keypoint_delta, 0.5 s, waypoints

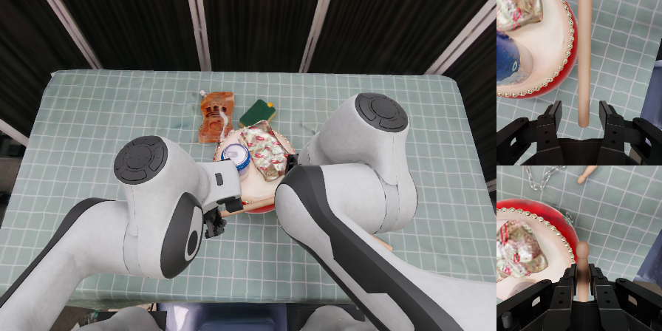R 96 640 182, -21 98 -5, 24 0 -97, 15. L -63 657 150, 20 98 3, 23 -2 -97, 45. Camera 854, 1 93 36, 100 -1 0

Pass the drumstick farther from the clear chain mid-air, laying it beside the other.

R571489513500499489491499516 L456469557485502490505499502
